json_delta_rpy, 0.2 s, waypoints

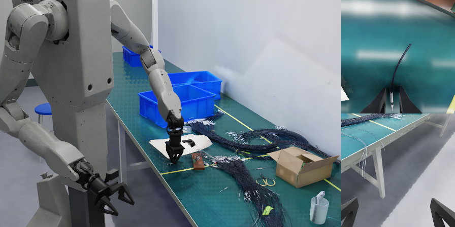R 452 -263 116, 93 -3 -37, -1 -100 3, 89. L 309 313 12, -2 -3 -100, 82 -57 0, 16. Base. Camera 1239 -1206 915, -50 80 -34, 85 53 0

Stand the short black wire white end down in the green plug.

{"right": {"position": {"x": 0.0, "y": -0.1, "z": 0.0}}, "left": {"position": {"x": -1.5, "y": -0.6, "z": -2.4}, "rotation": {"roll": -0.1, "pitch": 0.0, "yaw": 0.3}, "grip": 0.12}, "base": {"forward": -0.1, "left": 0.0, "turn_left": 0.0}}
